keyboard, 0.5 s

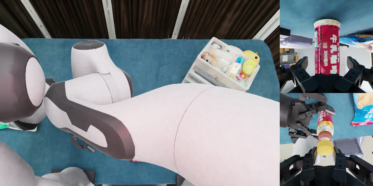R -127 650 87, -7 86 -50, 99 0 -13, 35. L -129 771 85, 74 34 -58, 62 1 79, 84. Camera 854, 2 94 35, 100 -3 0

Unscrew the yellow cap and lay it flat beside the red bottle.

R> x35 L> a75 r35 w47
